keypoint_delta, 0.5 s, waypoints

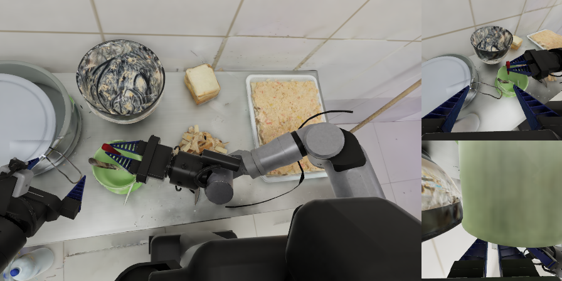R -109 680 137, -95 15 26, -26 0 -97, 19. L -202 623 77, 29 59 76, 94 -1 -34, 103. Camera 860, 20 95 24, 98 -21 0

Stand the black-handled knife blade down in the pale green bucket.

R500500502505500517495500483
